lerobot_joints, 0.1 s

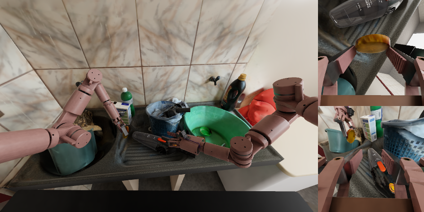R joints -15 70 -16 -120 -12 61 111, 413 -43 214, 55 75 -37, 74 -64 -19, 43. L joints -141 -97 94 -74 -44 125 1, 447 201 195, -33 -38 -86, -65 -57 50, 65. Torso joints 144. Base. Camera 56 -1 716, 77 0 -63, 0 -100 0
{"right_j1.pos": -15.2, "right_j2.pos": 70.3, "right_j3.pos": -15.8, "right_j4.pos": -120.1, "right_j5.pos": -12.2, "right_j6.pos": 61.3, "right_j7.pos": 111.1, "right_grip.pos": 53, "left_j1.pos": -141.1, "left_j2.pos": -97.2, "left_j3.pos": 93.7, "left_j4.pos": -74.4, "left_j5.pos": -44.3, "left_j6.pos": 124.6, "left_j7.pos": 0.9, "left_grip.pos": 80, "t1.pos": 143.8, "forward.pos": 0.0, "left.pos": 0.0, "turn_left.pos": 0.0}

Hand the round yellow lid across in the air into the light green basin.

{"right_j1.pos": -22.2, "right_j2.pos": 73.6, "right_j3.pos": -12.8, "right_j4.pos": -118.2, "right_j5.pos": -19.0, "right_j6.pos": 63.6, "right_j7.pos": 111.0, "right_grip.pos": 55, "left_j1.pos": -137.7, "left_j2.pos": -101.2, "left_j3.pos": 86.9, "left_j4.pos": -80.0, "left_j5.pos": -44.2, "left_j6.pos": 122.4, "left_j7.pos": -9.8, "left_grip.pos": 50, "t1.pos": 143.8, "forward.pos": 0.0, "left.pos": 0.0, "turn_left.pos": 0.0}
